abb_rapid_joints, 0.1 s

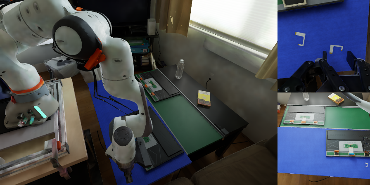R joints -30 67 -8 -111 73 173 81, 300 -354 57, 0 -1 -100, -13 -99 1, 46. Camera 236 -642 856, 30 69 -66, 92 -40 0
MoveAbsJ [-29.8,67.3,-8.3,-111.3,72.6,172.6,81.3], vmax, fine, tool0;
g_MoveTo 46.1;

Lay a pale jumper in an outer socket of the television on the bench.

MoveAbsJ [-29.5,68.5,-8.7,-109.7,73.1,171.5,83.3], vmax, fine, tool0;
g_MoveTo 45.8;
